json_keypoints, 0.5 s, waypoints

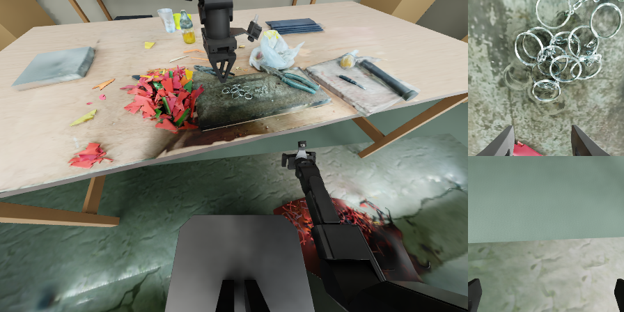R 562 -283 -289, 83 -10 -54, -1 -99 17, 99. L 617 60 71, 1 0 -100, -96 -28 -1, 41. Base. Camera 219 23 280, 50 0 -86, 0 -100 0
{"right": {"points": [462.0, -270.8, -224.1, 562.7, -224.1, -299.1, 561.4, -341.6, -279.2]}, "left": {"points": [615.4, 60.4, 190.9, 587.4, 51.8, 70.6, 646.0, 68.8, 71.2]}, "base": [0.0, 0.0, 0.000]}

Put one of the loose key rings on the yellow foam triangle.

{"right": {"points": [462.4, -270.6, -223.2, 563.3, -224.6, -298.4, 561.6, -342.0, -278.0]}, "left": {"points": [616.6, 60.4, 185.2, 589.8, 51.7, 64.5, 648.9, 69.4, 65.9]}}
